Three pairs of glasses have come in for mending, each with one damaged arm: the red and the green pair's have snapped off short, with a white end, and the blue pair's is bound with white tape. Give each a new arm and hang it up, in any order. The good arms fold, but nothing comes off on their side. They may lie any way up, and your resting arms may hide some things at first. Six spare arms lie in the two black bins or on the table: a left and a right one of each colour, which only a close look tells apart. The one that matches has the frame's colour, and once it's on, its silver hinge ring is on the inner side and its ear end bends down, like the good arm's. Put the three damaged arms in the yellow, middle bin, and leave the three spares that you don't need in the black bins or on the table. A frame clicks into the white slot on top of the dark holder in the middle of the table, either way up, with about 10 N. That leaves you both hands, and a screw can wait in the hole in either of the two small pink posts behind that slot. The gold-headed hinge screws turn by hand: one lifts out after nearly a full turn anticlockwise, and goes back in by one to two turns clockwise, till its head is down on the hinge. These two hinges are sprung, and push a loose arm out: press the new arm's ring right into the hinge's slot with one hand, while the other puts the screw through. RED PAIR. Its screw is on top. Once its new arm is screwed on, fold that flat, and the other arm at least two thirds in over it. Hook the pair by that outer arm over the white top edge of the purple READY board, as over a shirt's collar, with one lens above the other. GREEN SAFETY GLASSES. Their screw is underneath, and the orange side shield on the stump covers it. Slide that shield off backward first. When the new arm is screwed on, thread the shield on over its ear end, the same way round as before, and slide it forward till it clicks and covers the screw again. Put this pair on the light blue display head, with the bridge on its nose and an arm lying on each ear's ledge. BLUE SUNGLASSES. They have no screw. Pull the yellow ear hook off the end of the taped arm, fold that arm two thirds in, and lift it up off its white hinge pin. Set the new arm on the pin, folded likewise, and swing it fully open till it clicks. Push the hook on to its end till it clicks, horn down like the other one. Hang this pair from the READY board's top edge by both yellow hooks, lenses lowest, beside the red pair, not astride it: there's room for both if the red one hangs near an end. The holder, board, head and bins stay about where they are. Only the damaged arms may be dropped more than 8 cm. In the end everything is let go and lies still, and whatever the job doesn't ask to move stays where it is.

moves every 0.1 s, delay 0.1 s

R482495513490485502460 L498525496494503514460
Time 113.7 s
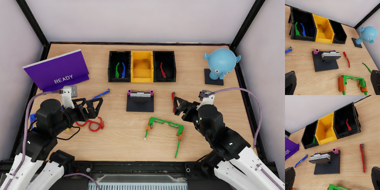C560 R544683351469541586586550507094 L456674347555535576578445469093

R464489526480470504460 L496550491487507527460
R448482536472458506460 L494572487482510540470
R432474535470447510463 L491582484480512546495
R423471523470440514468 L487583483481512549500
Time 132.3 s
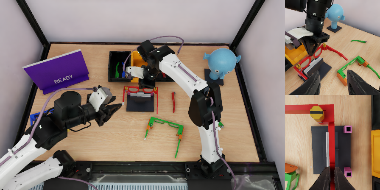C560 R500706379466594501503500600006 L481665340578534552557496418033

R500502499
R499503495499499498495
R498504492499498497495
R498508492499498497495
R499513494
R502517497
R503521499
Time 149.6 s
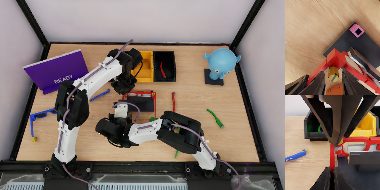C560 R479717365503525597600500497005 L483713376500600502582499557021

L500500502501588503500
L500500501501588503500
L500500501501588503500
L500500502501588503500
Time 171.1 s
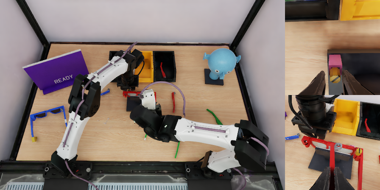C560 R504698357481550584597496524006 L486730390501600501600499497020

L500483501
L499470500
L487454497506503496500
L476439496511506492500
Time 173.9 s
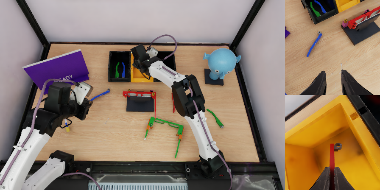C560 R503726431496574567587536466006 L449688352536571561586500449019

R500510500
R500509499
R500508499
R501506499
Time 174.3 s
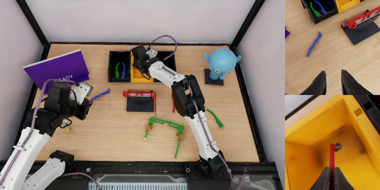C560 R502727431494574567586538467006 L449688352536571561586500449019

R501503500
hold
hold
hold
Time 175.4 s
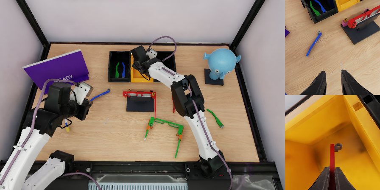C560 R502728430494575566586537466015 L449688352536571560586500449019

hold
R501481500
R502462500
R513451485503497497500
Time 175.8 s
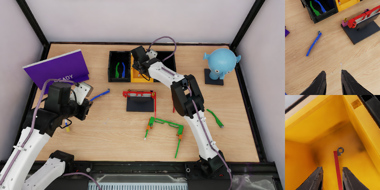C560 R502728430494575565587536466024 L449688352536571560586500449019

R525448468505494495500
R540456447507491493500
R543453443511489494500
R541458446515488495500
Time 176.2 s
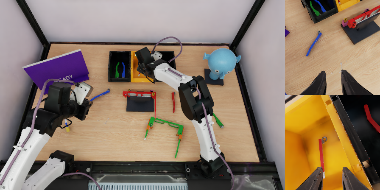C560 R510722418496578563590530469024 L449688352536571560586500449019

R541470447516488495500
R539484447515488494512
R538492446514488494512
R536496447514489495508
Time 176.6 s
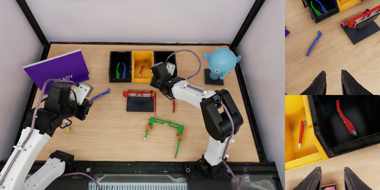C560 R525719397494574567595526480032 L449688352536571560586500449019

R536499448515489495500
R535505448514490495500
R534509449514490495500
R525513463512492496500
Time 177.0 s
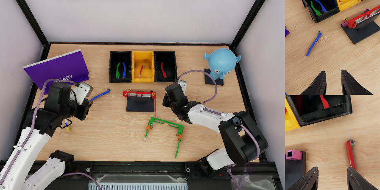C560 R538725377492570571597521491036 L449688352536571560586500449019

R517516476511494498500
R505507494509496499500
R500499502508497500500
R497492506507498501500
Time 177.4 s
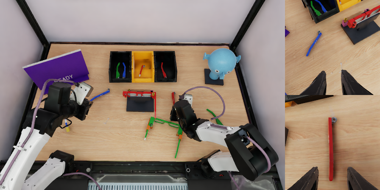C560 R545731367490567574598518497036 L449688352536571560586500449019

R498492505506498501500
R500496502504499500500
R500498500503499499500
R500499499
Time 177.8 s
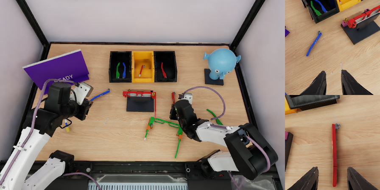C560 R544730368489563577598519498036 L449688352536571560586500449019

hold
hold
hold
hold
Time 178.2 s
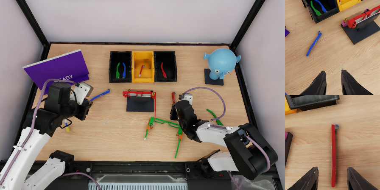C560 R545730368489562577598519499036 L449688352536571560586500449019

R500505505
R499511509
R498517513
R497517513
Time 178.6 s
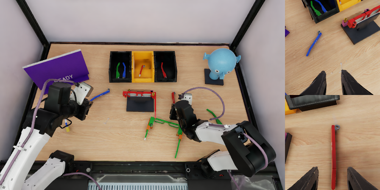C560 R544732369490562577598518499036 L449688352536571560586500449019

R495509513
R493504513502498503500
R493502512502498503500
R493504511502498503500
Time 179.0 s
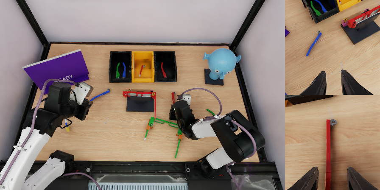C560 R545737371492564577599516498036 L449688352536571560586500449019

R492503511502498503500
R492504511501498503500
R492504511501498503500
R492502510501498503500
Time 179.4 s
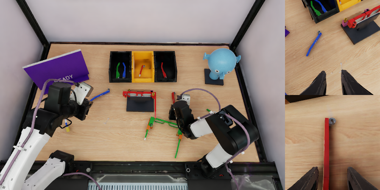C560 R545739373492563577599516498036 L449688352536571560586500449019

R492500508501498503500
R493501506499498503500
R494501505499498502500
R494501505499498502500
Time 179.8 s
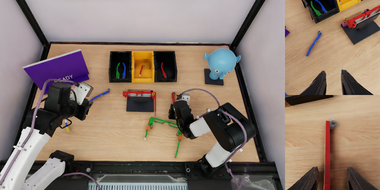C560 R545739374491562578599517498036 L449688352536571560586500449019

R494501504499498502500
R494501504498498502500
R496501502498498502465
R498501500498499501465
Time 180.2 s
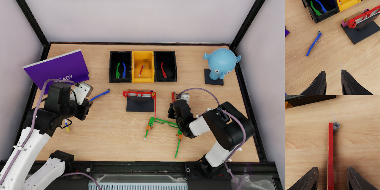C560 R543739375489561578598518500028 L449688352536571560586500449019

R500501499499500500480
R501502498499500499495
R501501498499501499495
R501501499499501499495
R501501499
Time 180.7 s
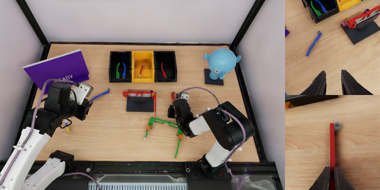C560 R543739375488562578598519500006 L449688352536571560586500449019

R502502498
R502501498
R503502498
R503501498
R503501498
R503501498
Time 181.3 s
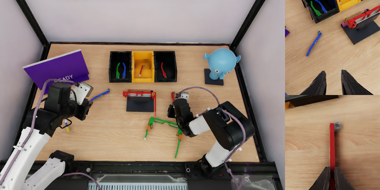C560 R543739376488562578598519500006 L449688352536571560586500449019

R502502499
R502502499
R501501499
R501502499
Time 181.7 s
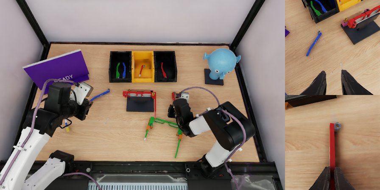C560 R543739375489562578598519499006 L449688352536571560586500449019

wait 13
R500490499 L516504519490493503507
R500478499 L533508537480487506507
R499460496 L545514551473482508505
R496443496 L543522557472476509500
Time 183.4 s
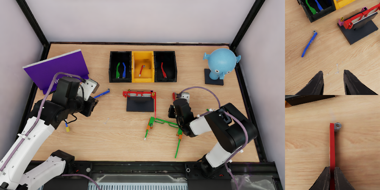C560 R545738374490564576599517498006 L457690357534579551586497449025

R490431492504499501495 L533528550474472509500
R485428484505499500495 L530523545477472509500
R484437473502500498495 L532527542477474508500
R485443469501502496495 L531535538476476510500
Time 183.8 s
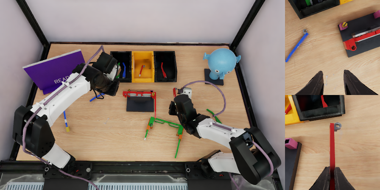C560 R541720370488561578598518501006 L472701376518594531594493468025

R481447468501504495495 L528543532475477510500
R477449467502505495495 L527546529475479511500
R469456468503506495495 L518544517479482509500
R466461471504507495495 L511541505482486508500
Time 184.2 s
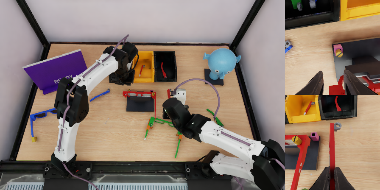C560 R532707359489562578599512504006 L484716392507599512599495487025

R460473476505508495495 L500523490487491506500
R457482480506509496495 L498503488492494504500
R455495487506509497495 L498493490496496502500
R453501492507509499495 L499490492498497501500
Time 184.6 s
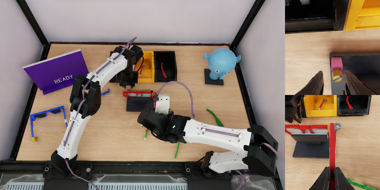C560 R516703350495562578600503504006 L485727393501600501600499495025

R454506500508508501495 L499492493498498501500
R453513504508506503495 L499492493498498501500
R453520508507505503495 L500492494
R450522510507504505495 L500493495
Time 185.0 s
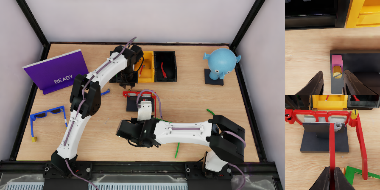C560 R503712348504561579600494500006 L485726392500600500600500496025

R458508510507503508495 L500496497
R470494507507501509495 L500497499
R482480505507501510495 L500497501
R485476505507501510495 L500497501
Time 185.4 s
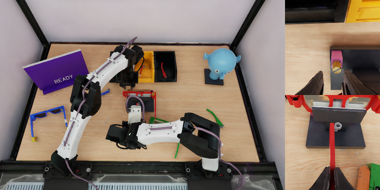C560 R496722350507560580600491498006 L485725391500600499600500497025

R486477505506501509495 L500497502
R486477504506500508495 L500498502
R488479504505500508495 L500498502
R492484502503500506495 L500498501
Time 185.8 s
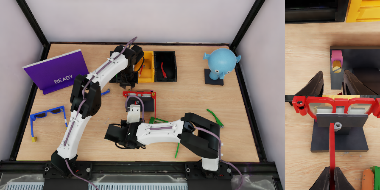C560 R493720351505558582600495497006 L485725391499600499600500497025

R497489501502500503495 L500498501
R499494501 L499498500
L499498500
L499498500
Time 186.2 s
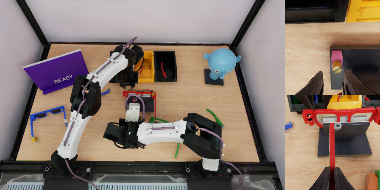C560 R492716351503555583600500496006 L485725391500600499600500497025

R501502499
R501502499
R501502499
R501502499 L499502500
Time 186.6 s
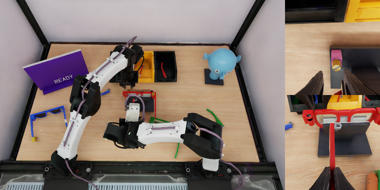C560 R492716351503555583600500496006 L485724391500600500600500497025

R501502499 L499502500
R501502499 L500502499
R501502499 L500502499
R501502499 L500502499
R501502500 L499502500
R501502500 L499502500
R501502500 L500502499
R501502500 L500502499
L500502499
R501502500 L501507498
R501502500 L502510497
L503512497
L504509499502500500500
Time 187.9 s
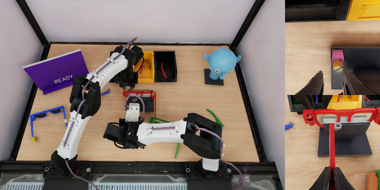C560 R491716351503555583600500497006 L485727390499600498600501497025

L505507501
L505506501
L505505502
L505503503
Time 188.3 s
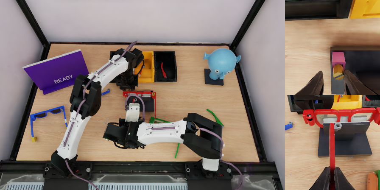C560 R491716351503555583600500497006 L485730390499600497600501497025

L504501502
L504498502
L504498501
L504497501
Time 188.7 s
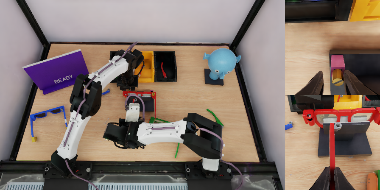C560 R491716351503555583600500497006 L485731390499600498600501497025

L504497501
L503497500
L501497500501499500474
L500498500500499500474
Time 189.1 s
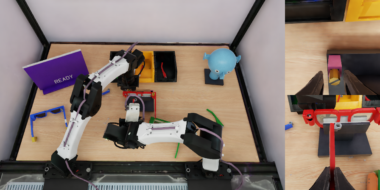C560 R491716351503555583600500497006 L486731390500600499600500496020

L499499501500499501486
L499500501500499501489
L499500501500500501489
L499500501500500501489
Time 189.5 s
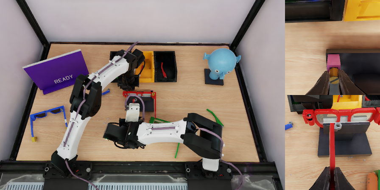C560 R491716351503555583600500497006 L487730390500600500600500497011

hold
hold
hold
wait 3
L500502500
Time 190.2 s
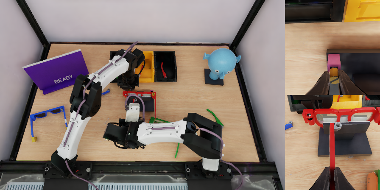C560 R491716351503556583600500497006 L486729390500600500600500497011

L500503500
L500503500
L500503500
L499503500
L499503499
L499503500
L499503500
L499503500
L499503500
L500503500
L499503500
L500502500
L500502499
hold
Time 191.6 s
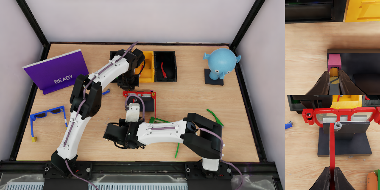C560 R492716351503556583600500497006 L486730390499600500600501497011

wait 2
L500492499
L500483499
L500473499
L500465500
L499457498502500498490
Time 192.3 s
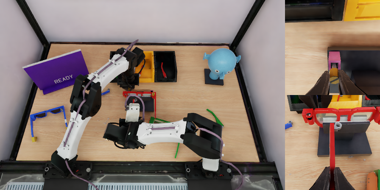C560 R492716351503556583600500497006 L487726391500600501600500497011

L497454496502500498490
L495450493502500498490
L496440494504500497490
L496451494503500497490
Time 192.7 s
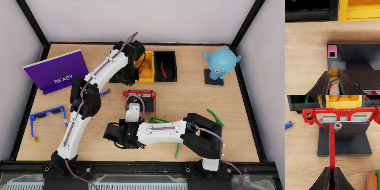C560 R492716351503556583600500497006 L487715391502600503600499497011

L495467493
L492483485498483500490
L492486480497466499490
L492486476498451498490
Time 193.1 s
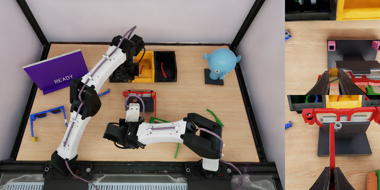C560 R492716351503556583600500497006 L487709391502600504600498503011

L492482474499443498490
L495479476501439497490
L496479479502437497490
L495483478501435497490
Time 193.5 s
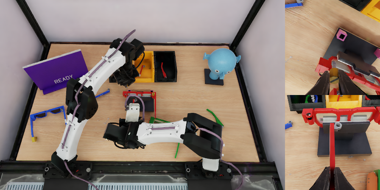C560 R492716351503556583600500497006 L484708383499600500587501549011

L494486478500435498490
L495492480500443498490
L496496483501452498490
R482500498499499500496 L497496488501467498490
